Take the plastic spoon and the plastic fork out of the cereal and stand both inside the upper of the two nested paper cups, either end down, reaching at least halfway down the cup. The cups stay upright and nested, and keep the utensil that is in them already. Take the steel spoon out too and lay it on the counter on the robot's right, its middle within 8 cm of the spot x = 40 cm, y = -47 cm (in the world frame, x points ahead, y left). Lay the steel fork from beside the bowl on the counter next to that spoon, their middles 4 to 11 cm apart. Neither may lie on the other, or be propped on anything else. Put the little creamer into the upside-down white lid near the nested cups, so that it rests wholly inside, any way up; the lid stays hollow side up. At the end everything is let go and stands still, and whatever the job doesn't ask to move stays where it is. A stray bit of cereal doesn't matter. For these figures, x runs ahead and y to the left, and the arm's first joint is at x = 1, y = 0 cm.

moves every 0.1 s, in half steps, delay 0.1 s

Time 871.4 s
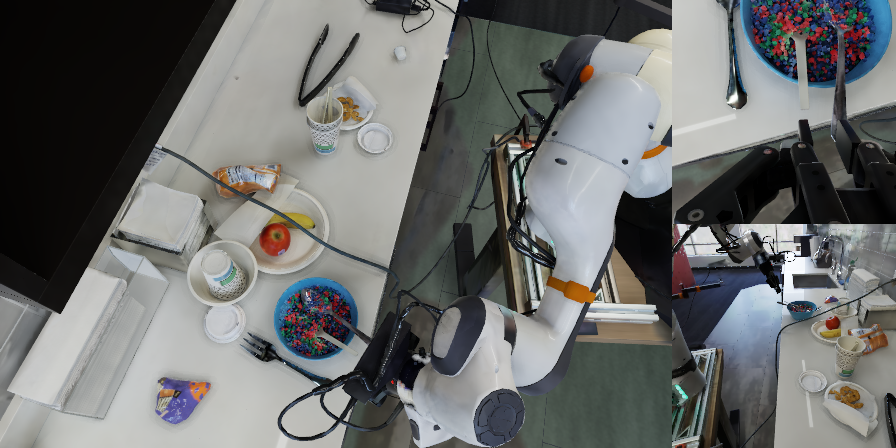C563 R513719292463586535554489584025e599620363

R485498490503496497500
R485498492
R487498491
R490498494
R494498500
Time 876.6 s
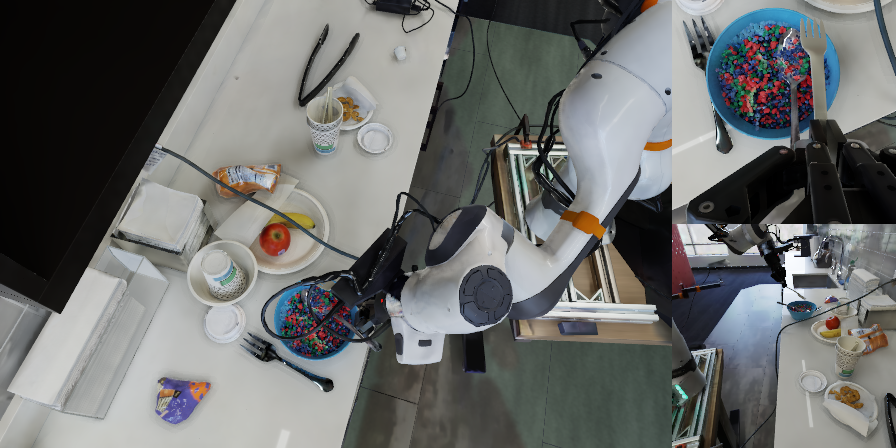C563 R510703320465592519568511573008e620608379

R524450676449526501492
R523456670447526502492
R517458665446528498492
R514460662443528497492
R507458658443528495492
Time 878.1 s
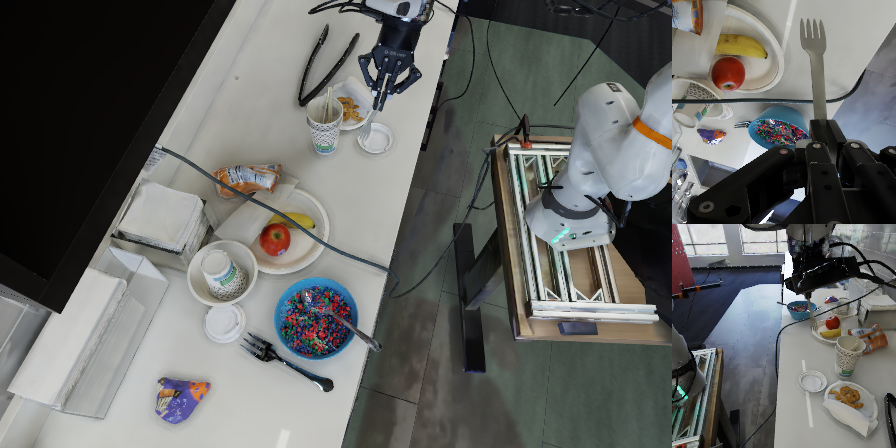C563 R517682415475579444597519484008e638607404

R376458647469508477492
R361474624478502481492
R356494603487496483492
R379524567494492487492
R406542542497490490492
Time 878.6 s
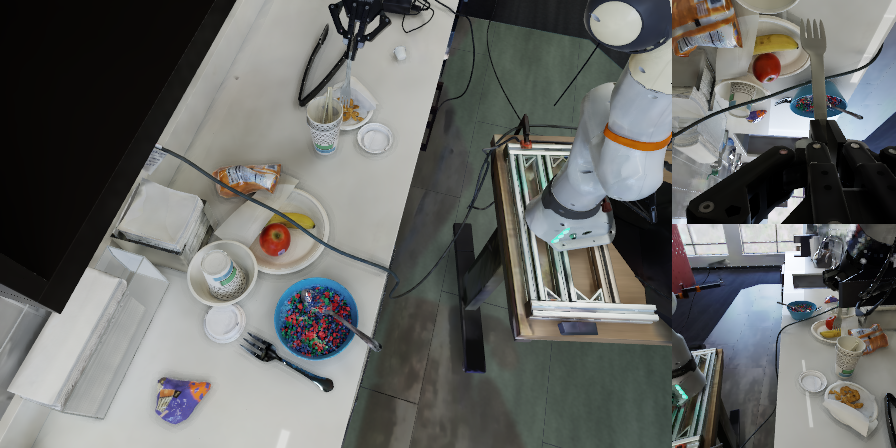C563 R500676437477569432596503471008e608612406

R437536521500488494492
R461518508499488498492
R474498503501490502492
R479486499501490504492
R483482498502490506492
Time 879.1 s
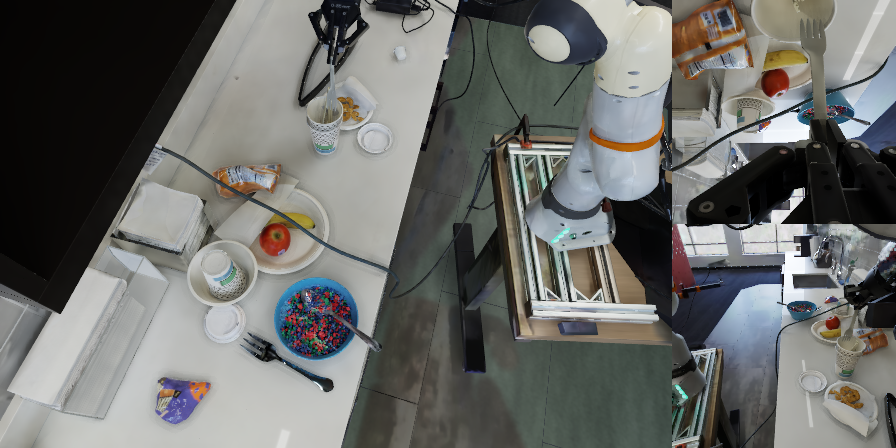C563 R494683440481569431596498471008e594619408

R482484496502490506492
R482488496501490504492
R482488494501490504492
R482492496501492504492
R485496500501494504492
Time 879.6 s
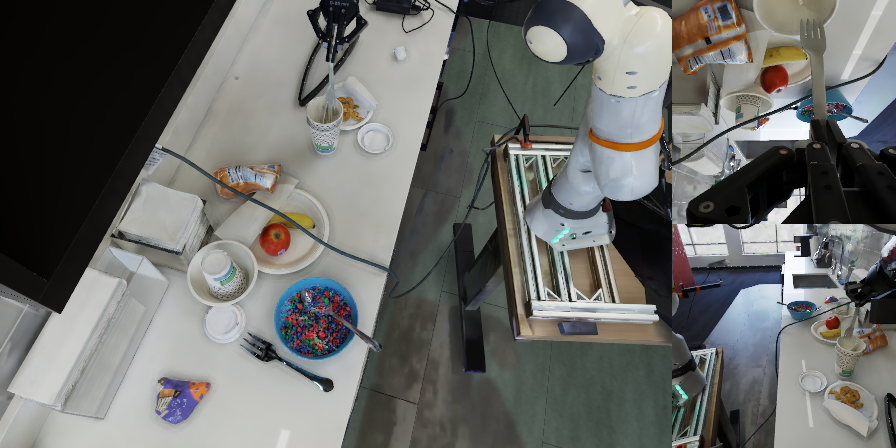C563 R493681439482569430596498473008e593619409

R492500502
R497500503
hold
hold
R502496499
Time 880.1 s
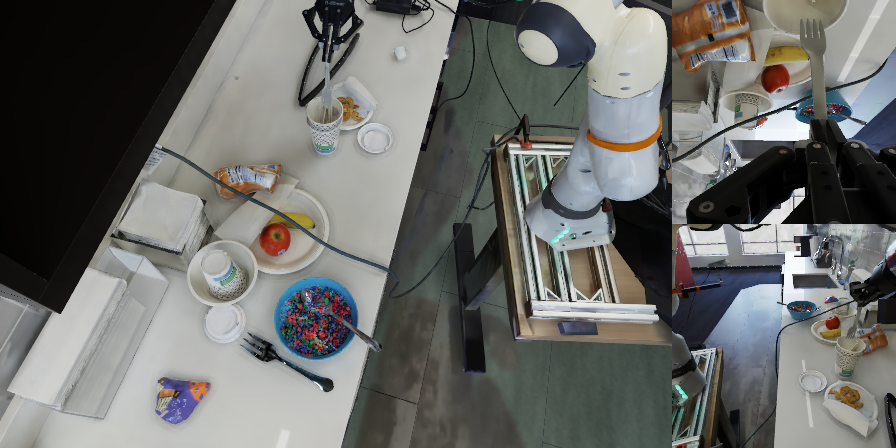C563 R492681440483569430597500476008e591621409

hold
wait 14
R501502498
hold
hold
hold
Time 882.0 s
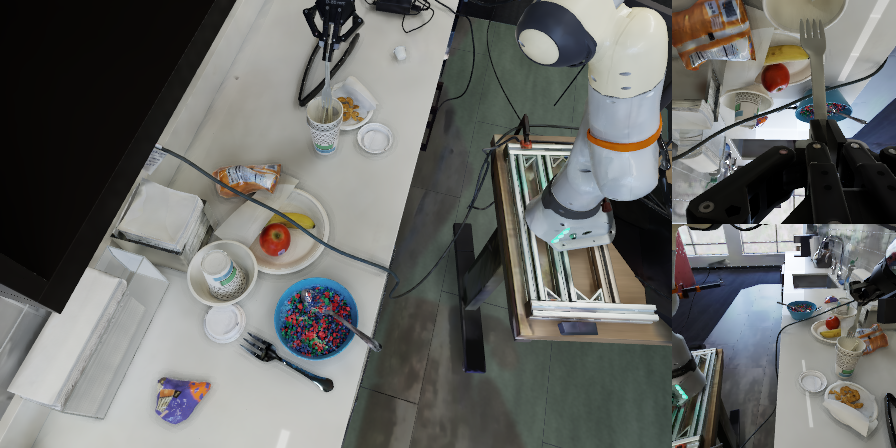C563 R492681440482569430597500475008e591621409

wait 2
R499514496
R498528494
R495556491
R494578491
R491594490
R490602492505500503492
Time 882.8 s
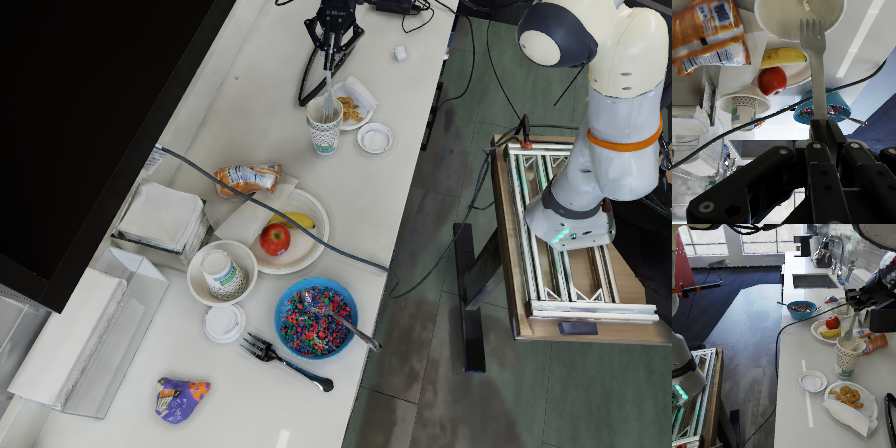C563 R492689437483568429597498475008e591621409

R491592496505500505492
R490580501507500504492
R489566505505500505492
R487558506505500505492
R488546507505498505492
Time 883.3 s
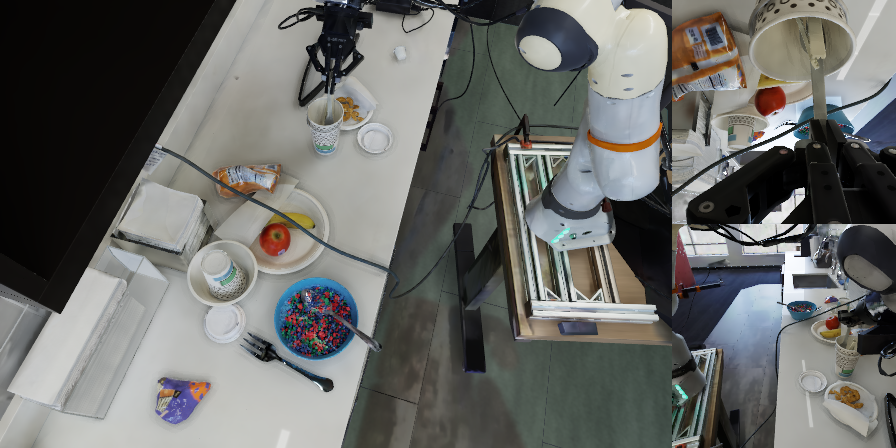C563 R493701434483568429597498475008e590621407

R486540510505498505492
R487528512505500503492
R485522514505500503492
R485518514505500505522
R485516514505500505522
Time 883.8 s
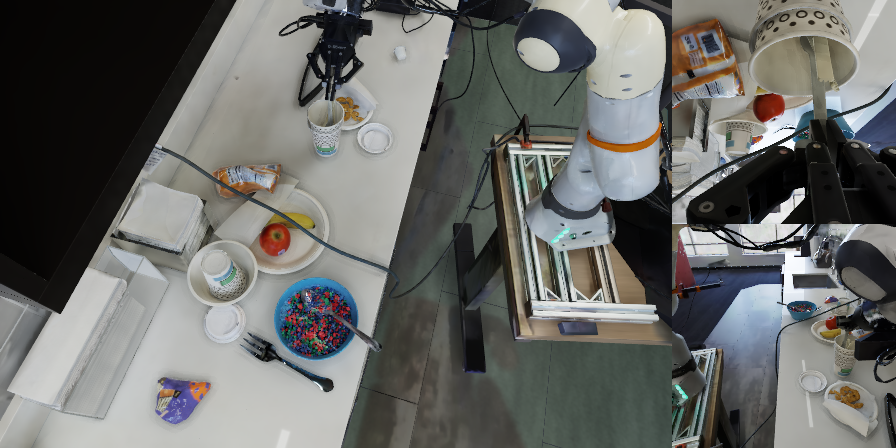C563 R493704433483568429597498475013e589622407

R485516514505500505521
R487514514505500505513
R489514511
R492510508
R495506505
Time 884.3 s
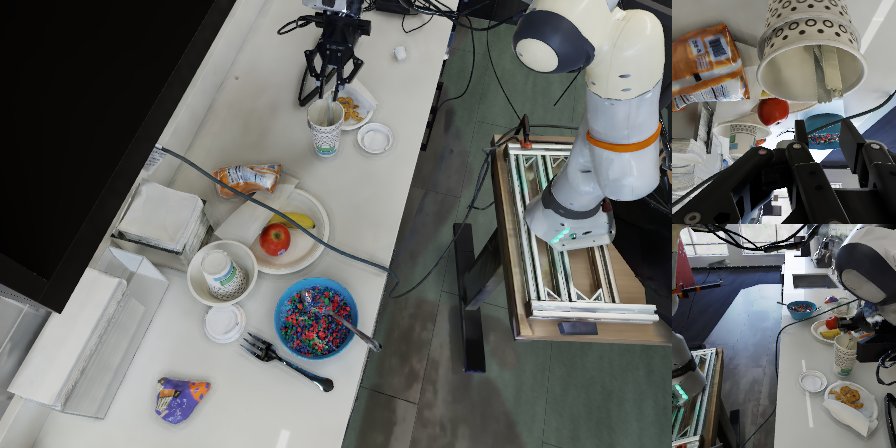C563 R491706435482569430597500475030e589622407

R497502503
R497498503
R499496502
R499496502
R499496502
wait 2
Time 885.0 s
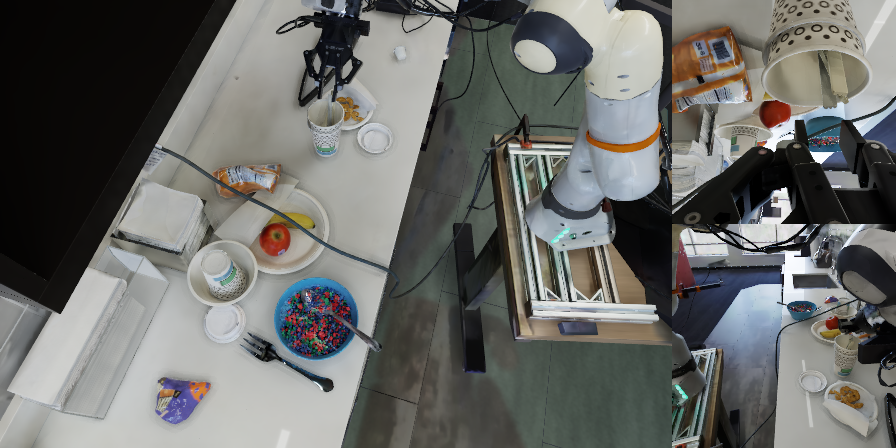C563 R491706435481569430597501475030e589622408

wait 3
R505486509
R506472515
R509442527500504494500
R515418533501508487500
R519408540502518477500
R522410544504524470500
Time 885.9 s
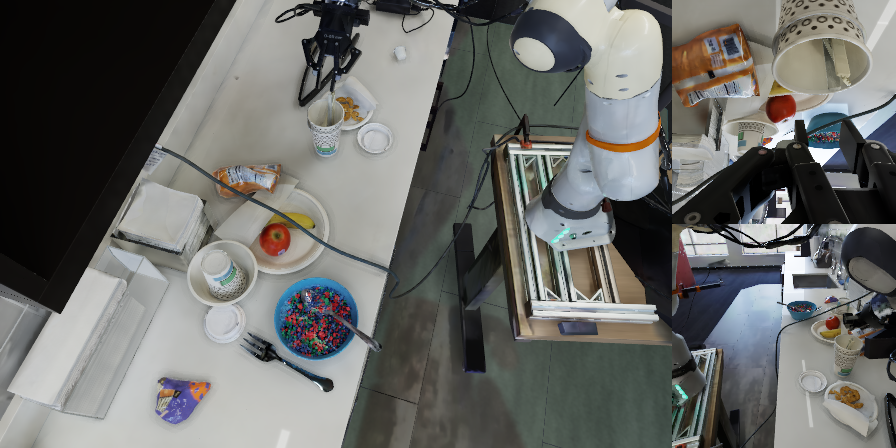C563 R490698440480571432596499471030e589622409

R523438564506534461500
R524466583508542454500
R524502605510556445500
R524530622513566439500
R525548624516574436500
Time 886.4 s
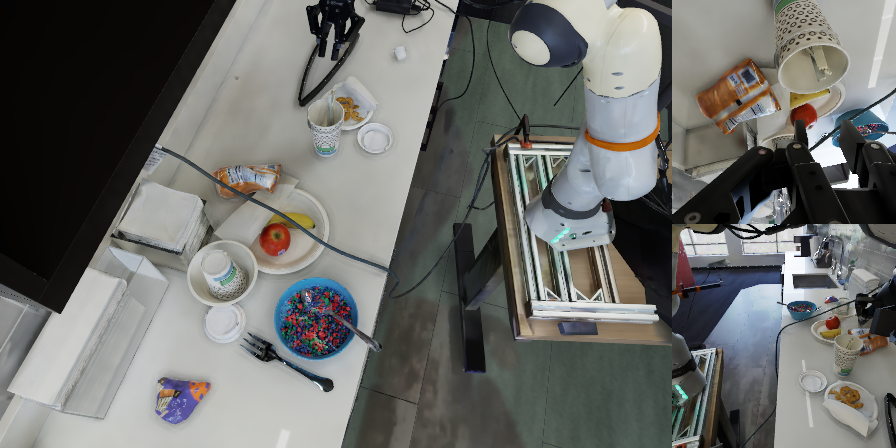C563 R493692458481580443577476441030e588624412

R526556621518578437500
R530556614521584440500
R535552609522588444500
R544550602524592450500
R550548594523594455500
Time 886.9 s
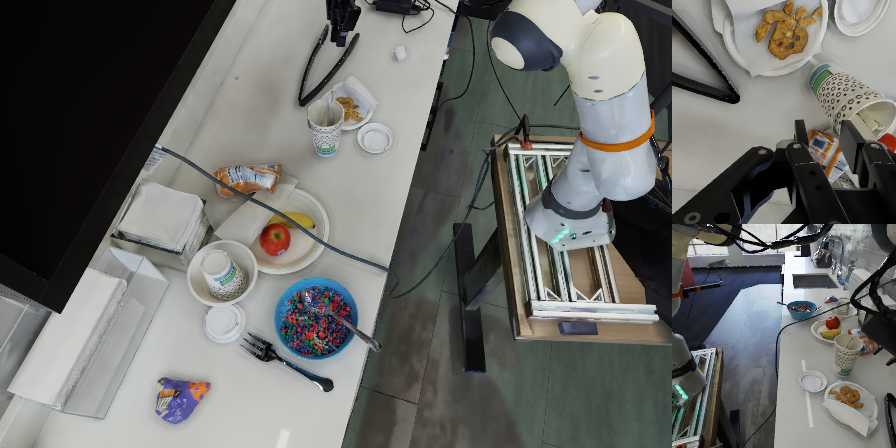C563 R498701477485590460531466411030e584627413

R558552586524596458526
R567554579523596463526
R573558574524598467524
R581560570523600471515
R589562563525602477506
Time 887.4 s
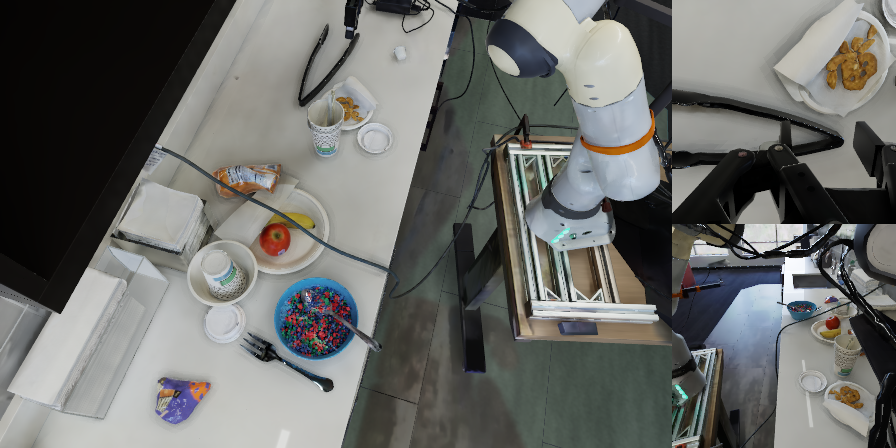C563 R508711494489598482468480407056e583627409

R598564559526602481500
R611568551526602487500
R622570544527602491500
R630572536524596496500
R634574528523590500500
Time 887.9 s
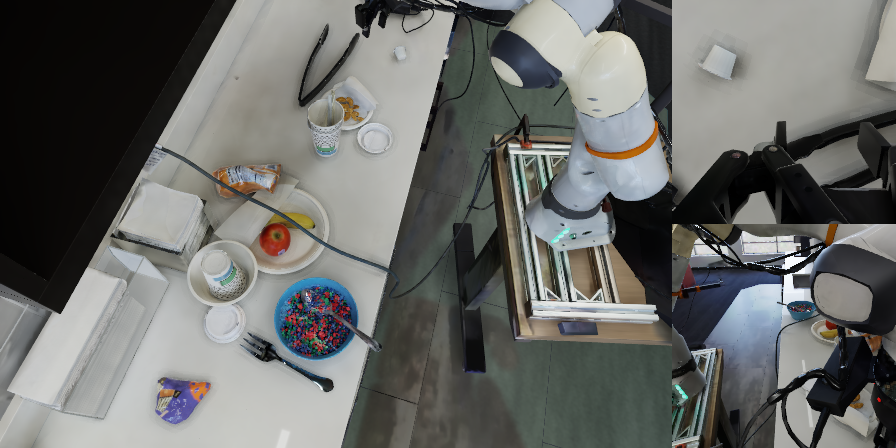C563 R525722508493600506418498443056e583625403

R619564518517572502500
R602556510513556503500
R570540500507538504500
R546528494505524505500
R526516489501514504500
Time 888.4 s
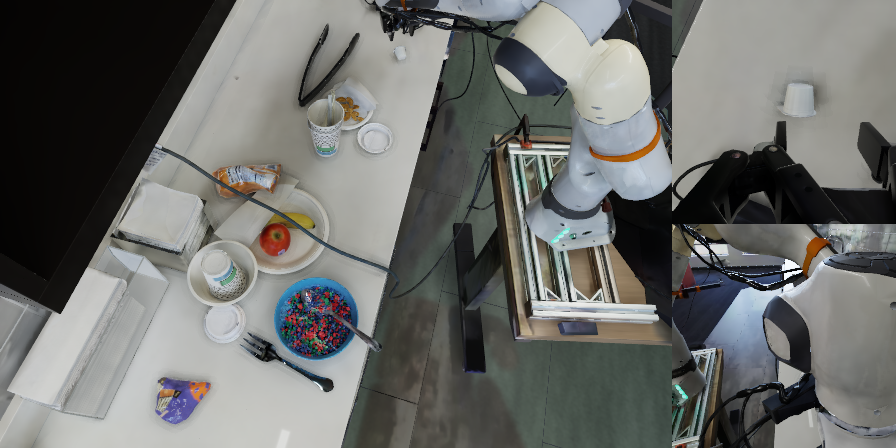C563 R542731513497599517404502473056e584624398

R513510486501510504500
R508506485499508504500
R507506486499506504500
R508506485499506502500
R508506485
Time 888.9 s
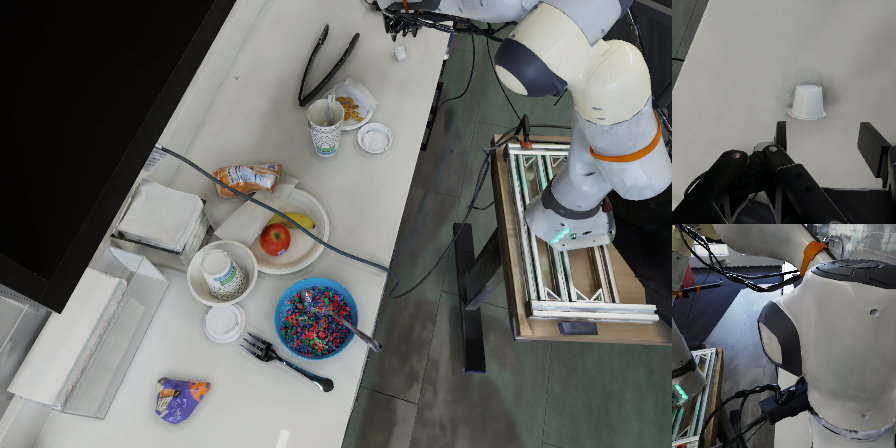C563 R543731513497598518403502475056e584624398

R507506486
R503504489
R502500491
R501498496
R499496498
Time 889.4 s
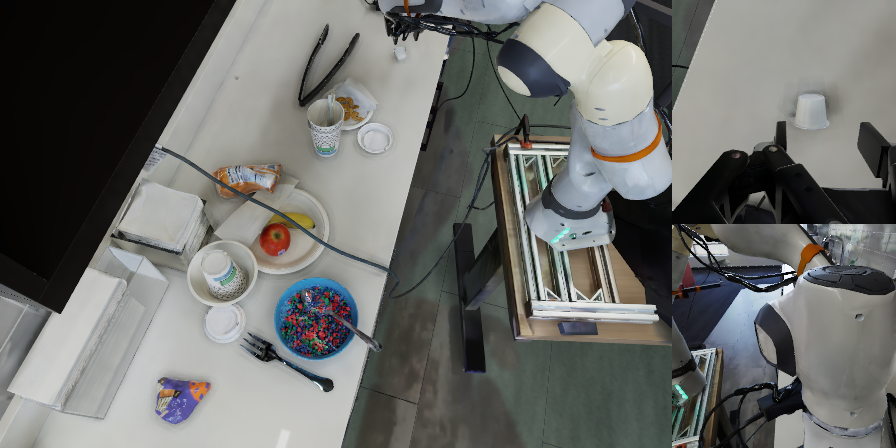C563 R544732512497598517403501477056e585624397

hold
hold
hold
hold
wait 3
R502518506
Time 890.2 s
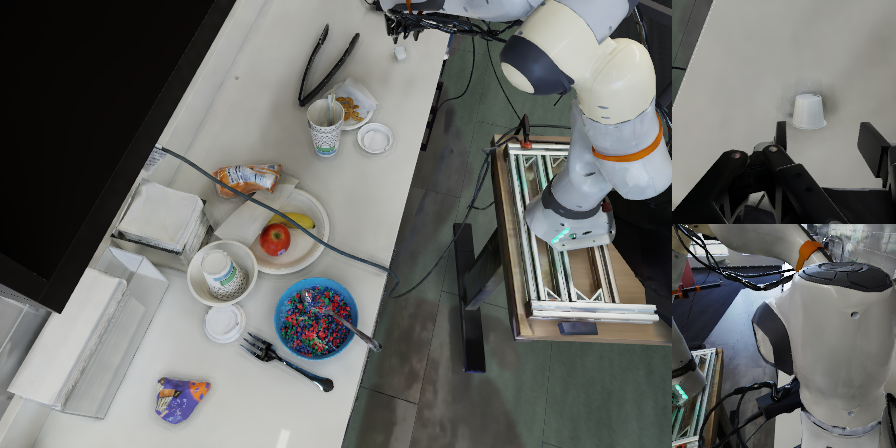C563 R544732511496599517403500477056e585623398

R500536508502496499500
R500566515
R499590521500494500500
R500588525
R503576528
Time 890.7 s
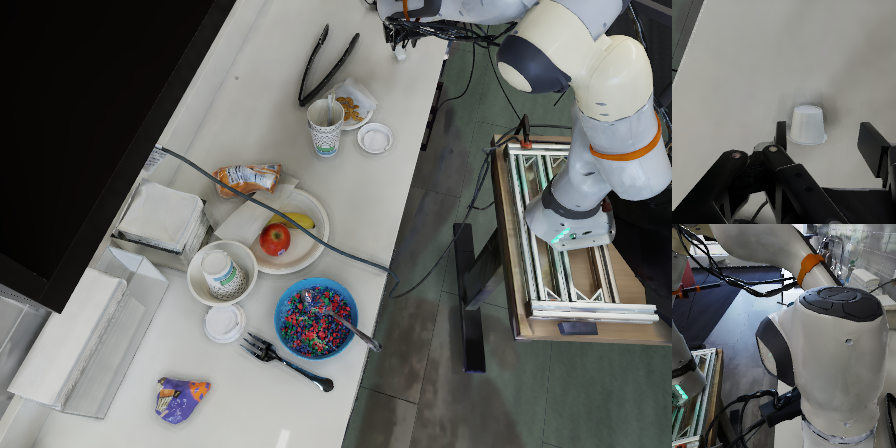C563 R543741511496599517403500476056e584625400

R501562527
R495550526
R492538523
R492530523
R493520520
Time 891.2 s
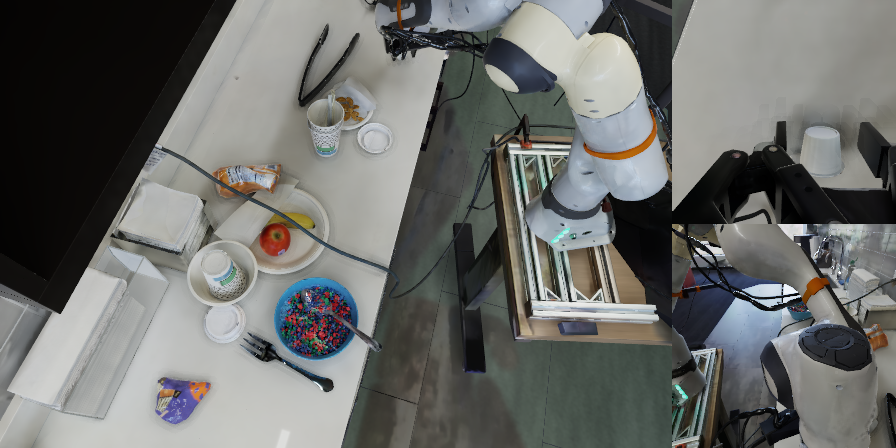C563 R544748512497599517403501476056e581628404

R493516520
R493514519501496502460
R494512518501496502460
R494512518501496502460
R498510515500498500460
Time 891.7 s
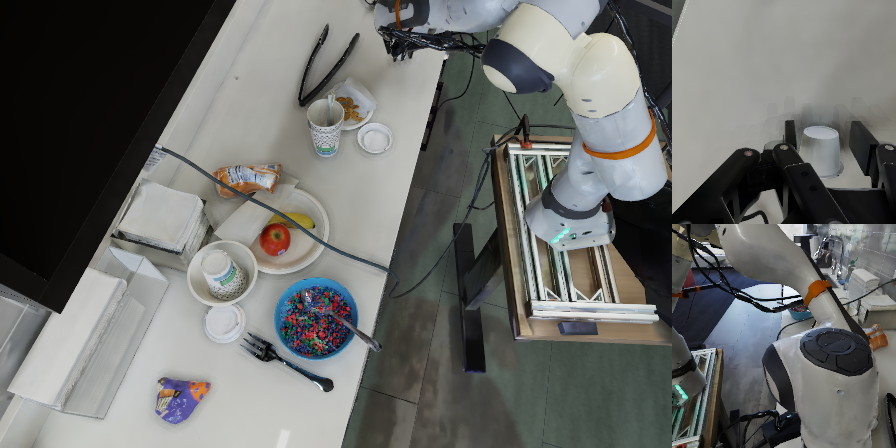C563 R543749514495598517403500475030e580629404

R499508513502498499466
R497504505499498498475
R498490501499500498475
R499474498499500498475
R501452496
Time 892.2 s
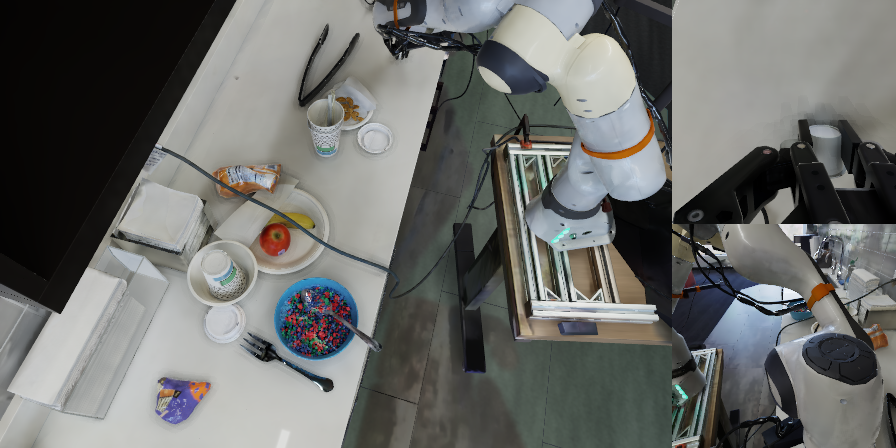C563 R543749516495598518403500474025e579630405

R502430493
R505434486
R503444479494502502490
R503464474492504502490
R507478473492504500490
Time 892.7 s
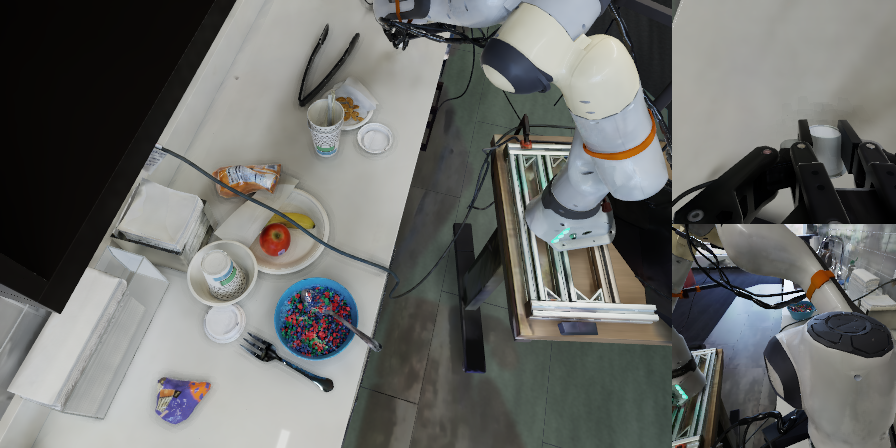C563 R542741518495598520404501472025e580628404

R509484473491504498490
R508488475493504498490
R508486475493506498490
R508486475494506500490
R504488478494504500490
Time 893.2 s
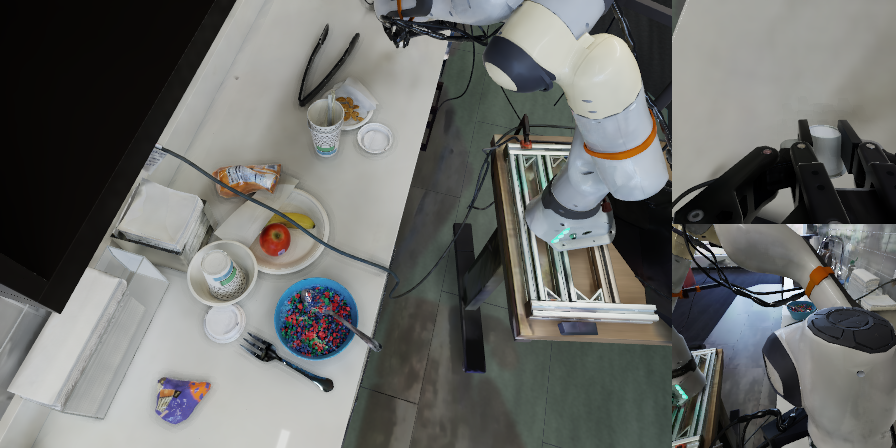C563 R543740517496598519404501473025e581627403

R504492482
R505496488
R505500495
R503502497
hold
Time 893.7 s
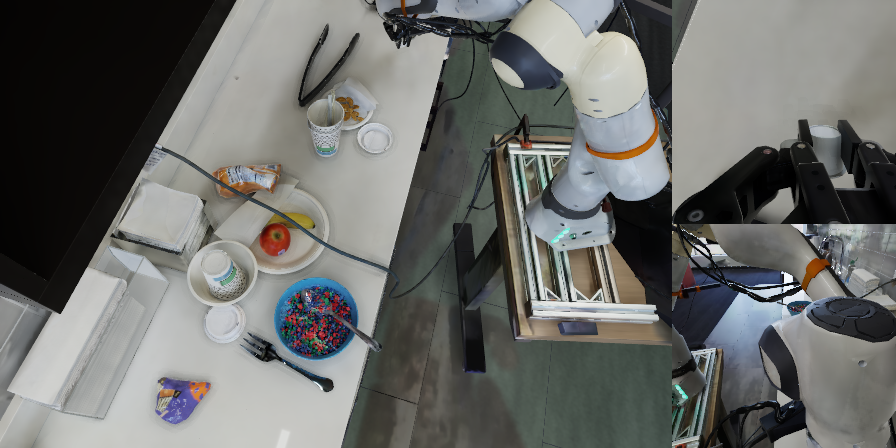C563 R543739515496599516403500474025e583626403

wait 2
R499500504
R499500504
R499500504
R499500504
R499500504
R499500504
R499500504
R499500504
R499500504
R499500504
R499500504
R506498490
R512494474
R523488438
R532486404
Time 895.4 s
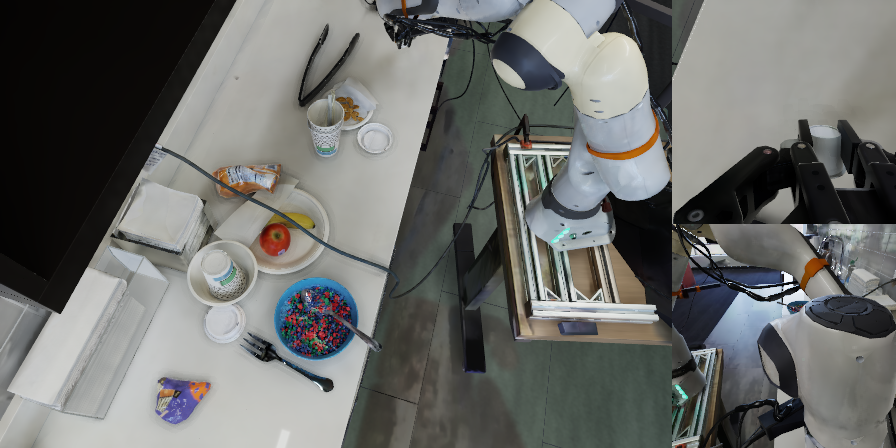C563 R545738513498598517403502474025e586623399

R538480362
R536480341498500507490
R526490358494500510490
R516502357490500511490
R510504359492500508490
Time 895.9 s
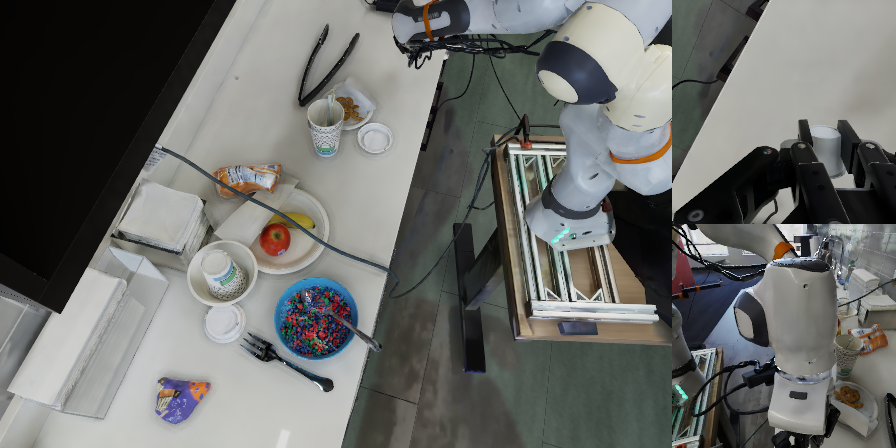C563 R550732489498598519403503474025e599615383

R493498351495500505490
R476492339
R457490338
R450484346
R431482359
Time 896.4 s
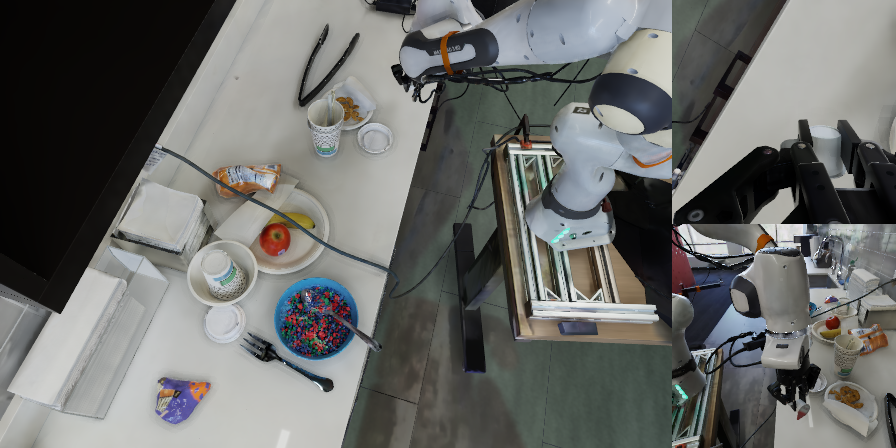C563 R542732462495599515404499472025e608614369

R415482369
R408494390
R402506404
R422526434
R445542459496504499490
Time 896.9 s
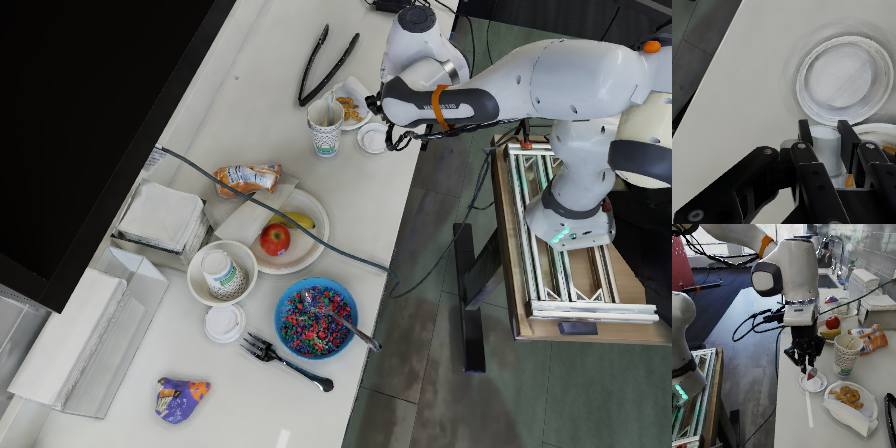C563 R525732439496598519404501472025e608619355

R471540485494504500490
R484530502494504502490
R488516507497504503490
R486508504497502505490
R485506500497502505490
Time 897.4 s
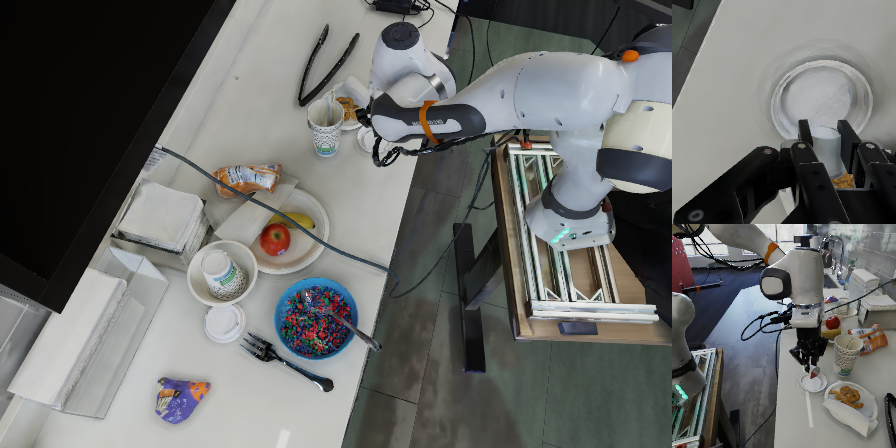C563 R524736439498598519404503474025e605621355

R485506498
R487506497
R489504499
R494502502
hold
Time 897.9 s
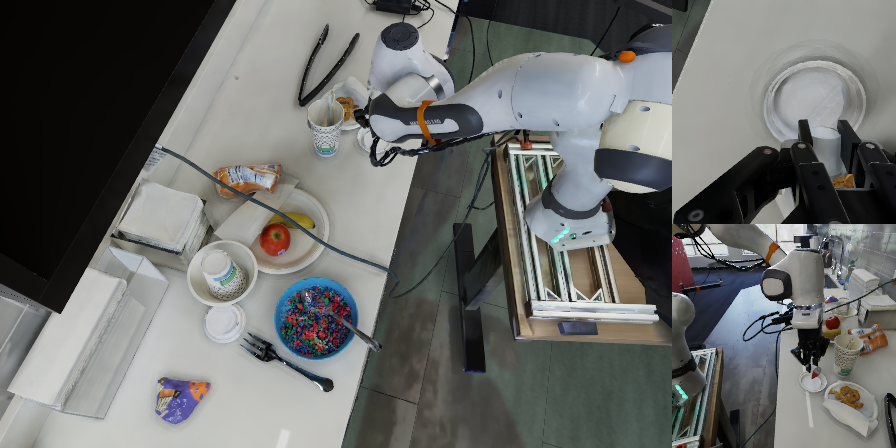C563 R522736438496598518403500475025e604621355

hold
hold
hold
hold
R500514500
R500528500
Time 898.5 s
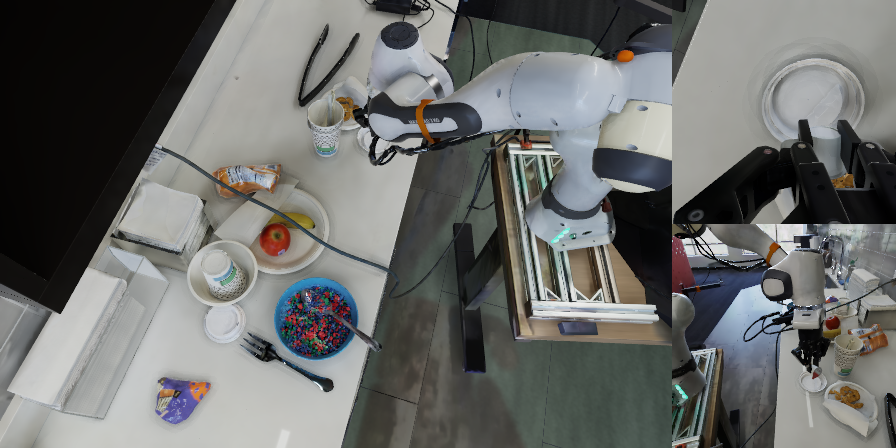C563 R522737439496598518403500475025e603621356

R501546502
R502556501
R504552501
R504542501
R504530499
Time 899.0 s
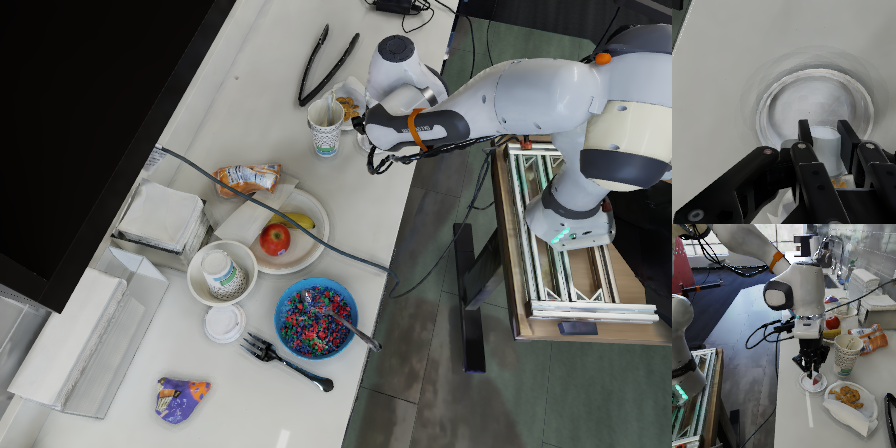C563 R521745439496598519403501475025e599623357

R504522499
R503512497
R503506497
R503502495496498501514
R503502495496498501514
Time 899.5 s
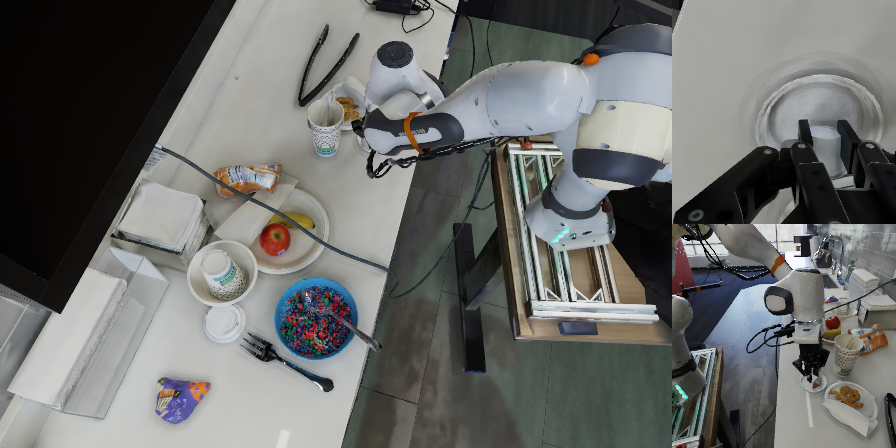C563 R521748439496598519403501474025e597623358

R505502495496500501514
R505500497496500501508
R505502497
R506502498
R506502500
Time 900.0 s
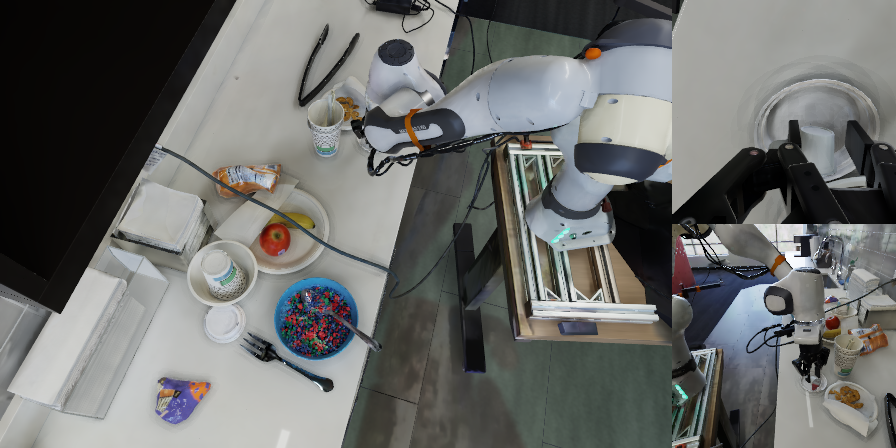C563 R521748439495599516403500474038e598622360

R504500501
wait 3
R502482499
R503464495
R503438489501488498500
R506422478500478494500
